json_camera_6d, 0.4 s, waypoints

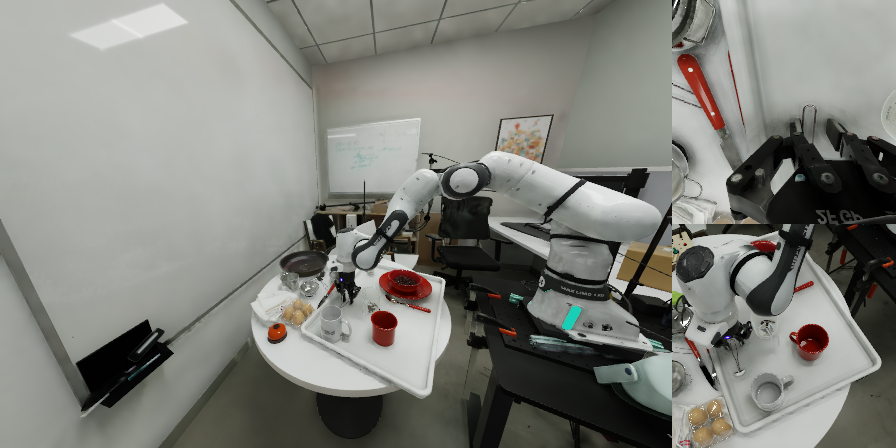R 51 353 868, 3 97 25, 79 13 -60, 35. Camera 585, -3 -97 -26
{"arm": {"position": [0.051, 0.353, 0.868], "rotation": [0.609, -0.222, 0.761, 0.792, 0.130, -0.596], "gripper": 0.035}}

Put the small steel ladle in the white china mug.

{"arm": {"position": [0.048, 0.356, 0.871], "rotation": [0.610, -0.221, 0.761, 0.792, 0.136, -0.596], "gripper": 0.034}}
